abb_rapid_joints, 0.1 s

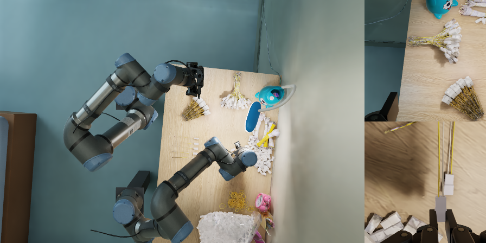R joints -53 -125 -86 -59 90 -171, 624 -2 60, 0 0 -100, -45 89 0, 11. L joints -46 -54 -110 -85 70 40, 377 357 433, 49 -2 -87, -1 -100 1, 87. Camera 295 218 1995, 0 -3 -100, 100 1 0
T_ROB_R: MoveAbsJ [-52.9,-124.9,-86.1,-59.4,89.8,-170.6], vmax, fine, tool0;
T_ROB_R: g_MoveTo 10.6;
T_ROB_L: MoveAbsJ [-45.9,-53.8,-110.2,-84.5,69.6,39.6], vmax, fine, tool0;
T_ROB_L: g_MoveTo 87.3;

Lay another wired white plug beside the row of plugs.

T_ROB_R: MoveAbsJ [-52.9,-124.1,-85.5,-60.5,89.8,-170.6], vmax, fine, tool0;
T_ROB_R: g_MoveTo 0.3;
T_ROB_L: g_MoveTo 87.4;
